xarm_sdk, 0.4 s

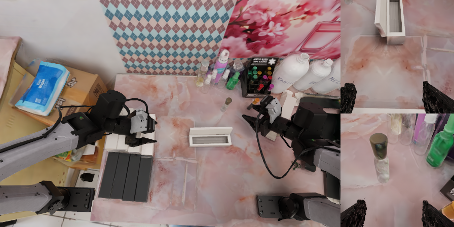R 326 -285 92, 61 61 -51, 71 -70 3, 56. L 230 74 122, 2 -80 -60, -100 -3 1, 66. Camera 63 2 728, 36 2 -93, 3 -100 -1
right.set_servo_cartesian([326.5, -285.5, 91.5, 177.0, -59.4, 48.2])
right.set_gripper_position(505)
left.set_servo_cartesian([230.1, 73.8, 122.2, 178.7, -52.9, -87.0])
left.set_gripper_position(592)

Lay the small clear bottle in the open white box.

right.set_servo_cartesian([326.8, -265.4, 82.9, 179.8, -59.2, 51.0])
right.set_gripper_position(507)
left.set_servo_cartesian([230.1, 73.8, 122.2, 178.6, -52.9, -86.9])
left.set_gripper_position(595)
